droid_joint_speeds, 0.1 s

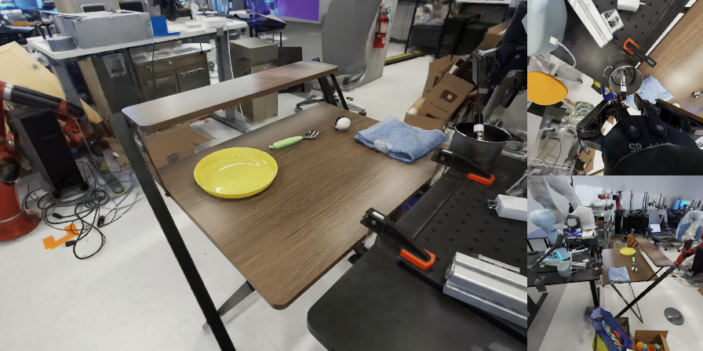R joints -26 -5 -9 -164 -14 168 31, 326 -216 162, 9 -12 -99, 79 61 0, 35. Camera 211 464 376, 63 -51 -58, -65 -76 -3

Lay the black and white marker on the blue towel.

[-0.04, 0.37, -0.03, 0.05, -0.27, 0.34, 0.19, 0.60]
